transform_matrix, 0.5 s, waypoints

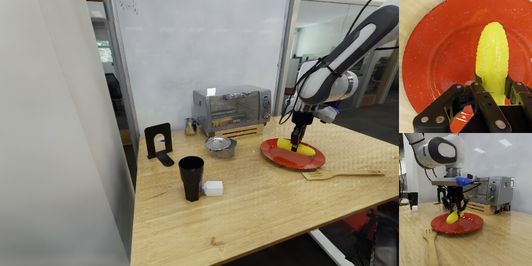R 474 -184 53, -3 1 -100, -6 100 1, 32. Camera 305 544 421, 66 -62 -42, -69 -72 -2
matrix: -0.997 -0.065 -0.030 0.474 -0.065 0.998 0.011 -0.184 0.029 0.013 -0.999 0.053; gripper: 0.032

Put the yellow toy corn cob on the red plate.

matrix: -0.998 -0.065 -0.006 0.477 -0.065 0.998 -0.001 -0.190 0.006 0.000 -1.000 0.034; gripper: 0.000
